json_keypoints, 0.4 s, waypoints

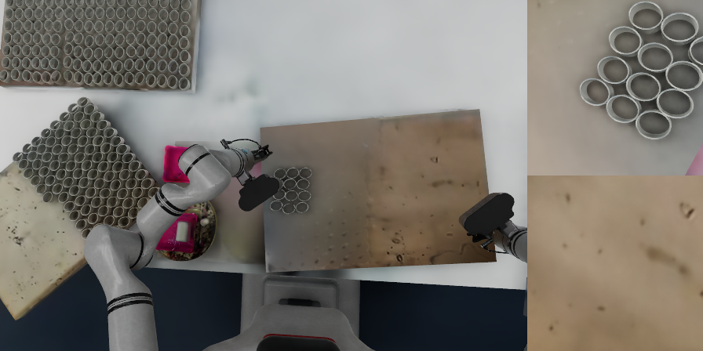R 260 -417 95, 14 -4 -99, 63 -77 12, 0. L 412 104 96, 18 -21 -96, -48 83 -27, 0. Camera 317 4 994, 5 11 -99, 2 -99 -11
{"right": {"points": [244.1, -412.1, 213.9, 254.0, -409.5, 93.9, 266.6, -424.9, 96.3]}, "left": {"points": [390.9, 129.8, 211.2, 407.5, 112.8, 93.2, 417.2, 96.2, 98.6]}}

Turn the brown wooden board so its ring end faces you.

{"right": {"points": [156.6, -388.6, 206.0, 164.1, -384.6, 85.9, 169.8, -403.7, 87.3]}, "left": {"points": [466.6, 126.7, 200.8, 502.8, 106.2, 87.8, 504.5, 87.1, 93.6]}}
